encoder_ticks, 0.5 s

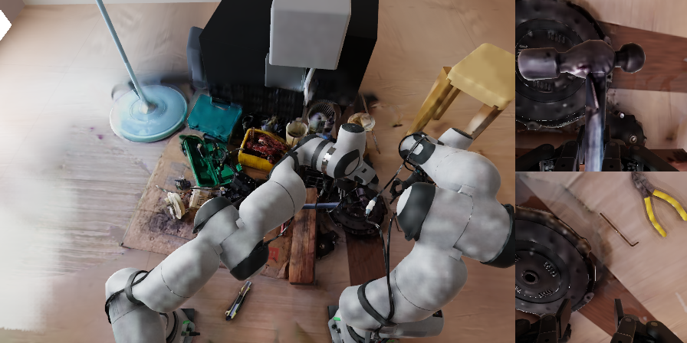R joints -7 9 -24 -126 10 112 7, 391 -536 144, -26 27 -93, -70 -71 -1, 51. L joints -62 53 17 -55 -29 99 45, 390 -319 164, -28 -10 -96, -96 1 28, 21. Camera -101 10 1187, 54 0 -84, -2 -100 -1
1964,2150,1777,615,2161,3322,2130,51,1339,2649,2236,1424,1715,3174,2555,21

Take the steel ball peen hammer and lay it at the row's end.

1967,2089,1773,599,2284,3222,2358,51,1339,2649,2236,1424,1715,3174,2555,0
